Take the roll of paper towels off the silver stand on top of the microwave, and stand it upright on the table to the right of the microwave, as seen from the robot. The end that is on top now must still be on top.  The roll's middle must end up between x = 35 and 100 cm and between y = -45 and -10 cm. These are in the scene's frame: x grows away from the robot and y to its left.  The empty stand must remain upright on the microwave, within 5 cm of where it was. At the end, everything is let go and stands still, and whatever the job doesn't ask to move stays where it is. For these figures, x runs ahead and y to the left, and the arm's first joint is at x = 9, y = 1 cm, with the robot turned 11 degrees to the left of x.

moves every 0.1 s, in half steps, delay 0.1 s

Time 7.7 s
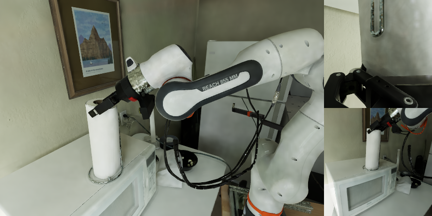C521 R442555385416554510488500401088e608517363

hold
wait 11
R500500500498500499460
R500500500498500499460
R500500500498500499460
R500500500498500499460
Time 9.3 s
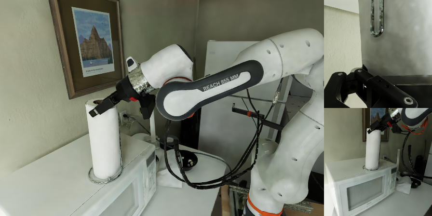C521 R442555385416554510488500401086e608517363

R500500500498500499460
hold
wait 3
R500488496
R500476496
R500446496
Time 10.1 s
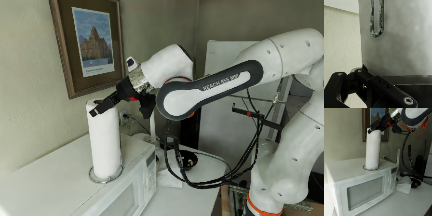C521 R442555385417555510488500401086e609518363

R497418497
R495380496
R493356497
R493340497
R490332498
